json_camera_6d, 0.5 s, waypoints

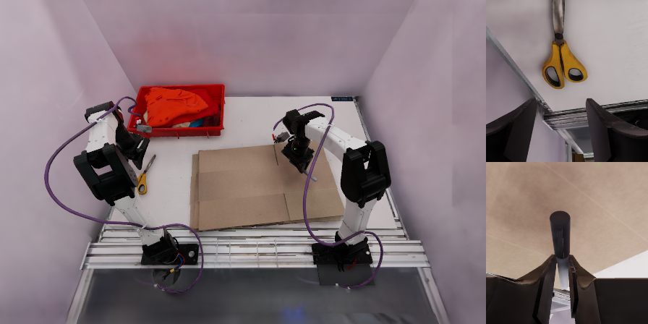R 234 27 884, 4 54 84, 72 -60 35, 14. L -433 9 873, 2 53 85, 97 20 -15, 58. Camera 855, -2 -51 -86
{"right": {"position": [0.234, 0.027, 0.884], "rotation": [-0.694, -0.593, 0.408, 0.719, -0.599, 0.352], "gripper": 0.014}, "left": {"position": [-0.433, 0.009, 0.873], "rotation": [0.254, -0.826, 0.504, 0.967, 0.204, -0.152], "gripper": 0.058}}

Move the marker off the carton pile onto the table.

{"right": {"position": [0.238, 0.021, 0.870], "rotation": [-0.690, -0.605, 0.397, 0.723, -0.599, 0.345], "gripper": 0.000}, "left": {"position": [-0.433, 0.009, 0.873], "rotation": [0.252, -0.826, 0.504, 0.967, 0.204, -0.150], "gripper": 0.058}}
